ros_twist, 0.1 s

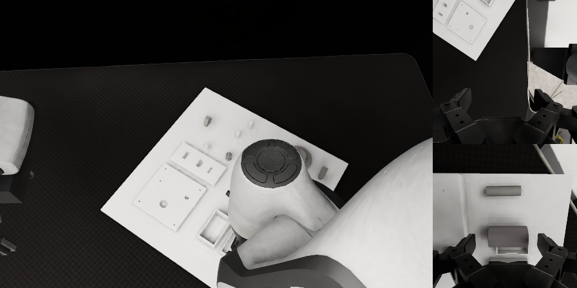R 361 -60 47, 0 0 -100, -83 56 0, 85. L 327 246 322, 0 -1 -100, -100 0 0, 85. Camera 156 5 771, 50 -1 -87, -2 -100 0

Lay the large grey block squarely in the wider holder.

right_twist: {linear: {x: 0.000, y: 0.000, z: 0.000}, angular: {x: 0.00, y: 0.00, z: 0.00}}
right_gripper: {position: 0.085}
left_twist: {linear: {x: 0.000, y: 0.000, z: 0.000}, angular: {x: 0.00, y: 0.00, z: 0.00}}
left_gripper: {position: 0.085}
